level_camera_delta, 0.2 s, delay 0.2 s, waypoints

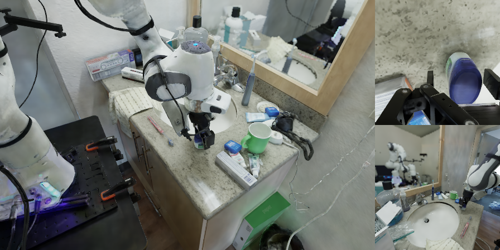R 60 563 507, 12 99 5, -38 0 93, 68. Camera 597, 1 70 72, 100 -1 0

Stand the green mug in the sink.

R499500501500499500499
